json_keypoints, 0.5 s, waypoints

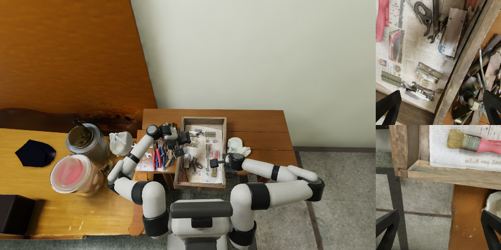R 286 -179 163, -5 1 -100, 100 -1 -5, 89. L 436 78 185, 1 -25 -97, -20 95 -25, 89. Camera -106 23 1278, 53 1 -85, -2 -100 -3
{"right": {"points": [292.2, -180.1, 282.6, 231.4, -179.1, 165.7, 340.0, -179.8, 159.8]}, "left": {"points": [434.6, 108.2, 301.5, 425.3, 130.0, 171.9, 447.5, 26.7, 198.7]}}

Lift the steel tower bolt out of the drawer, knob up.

{"left": {"points": [403.9, 47.1, 265.9, 401.2, 103.5, 146.8, 404.7, -5.3, 145.0]}}
